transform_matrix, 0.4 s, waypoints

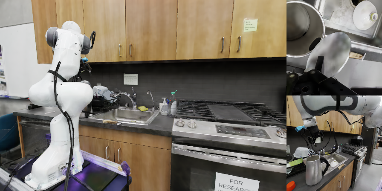R 480 406 477, 20 -37 -91, 40 -81 42, 89. Camera -374 -591 501, 88 45 -14, 46 -89 0
matrix: 0.892 0.404 0.203 0.480 0.452 -0.810 -0.373 0.406 0.014 0.425 -0.905 0.477; gripper: 0.089

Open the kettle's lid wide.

matrix: 0.919 0.382 0.100 0.473 0.395 -0.889 -0.231 0.421 0.001 0.252 -0.968 0.528
